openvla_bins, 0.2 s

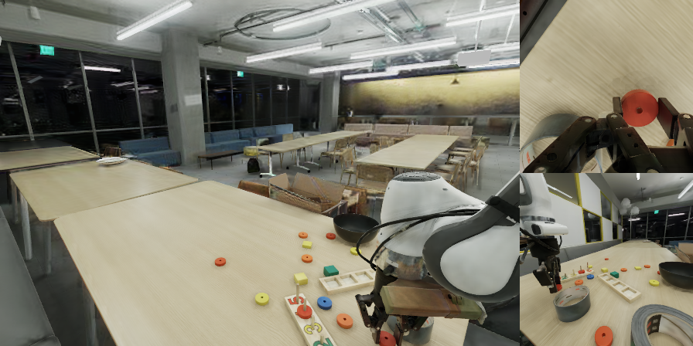R 260 336 516, 0 97 25, -100 -2 7, 36. Camera 500, -2 -97 -25

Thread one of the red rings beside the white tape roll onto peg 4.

110 117 136 127 121 126 1
